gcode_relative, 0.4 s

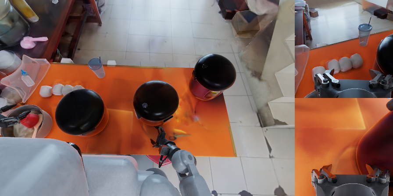R 224 -229 50, 48 40 -78, 87 -24 42, 88. L 298 459 267, 76 -29 -59, -37 -93 -2, 89. Camera 107 -175 931, 38 -1 -92, 3 -100 2

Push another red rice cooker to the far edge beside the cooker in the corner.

T1 G91 G1 X6.9 Y-1.2 Z2.1 A0.0 B0.0 C0.0 S89.4
